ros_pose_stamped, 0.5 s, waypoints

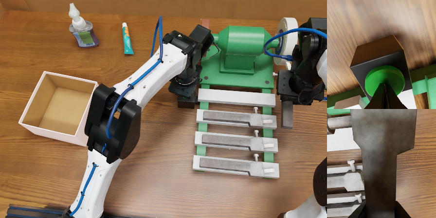R 342 -271 167, 6 -1 -100, -14 -99 0, 24. L 412 -6 78, 9 -6 -99, 93 -37 10, 0. Camera -4 2 846, 42 7 -91, 5 -100 -6
right_pose: {position: {x: 0.3420, y: -0.2706, z: 0.1672}, orientation: {x: 0.997, y: -0.071, z: 0.031, w: 0.004}}
right_gripper: {position: 0.0245}
left_pose: {position: {x: 0.4118, y: -0.0061, z: 0.0780}, orientation: {x: 0.826, y: 0.561, z: 0.020, w: 0.049}}
left_gripper: {position: 0.0000}

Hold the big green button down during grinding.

right_pose: {position: {x: 0.3111, y: -0.2511, z: 0.1631}, orientation: {x: 0.975, y: -0.216, z: 0.043, w: 0.003}}
right_gripper: {position: 0.0000}
left_pose: {position: {x: 0.4105, y: -0.0047, z: 0.0819}, orientation: {x: 0.826, y: 0.561, z: 0.016, w: 0.049}}
left_gripper: {position: 0.0006}
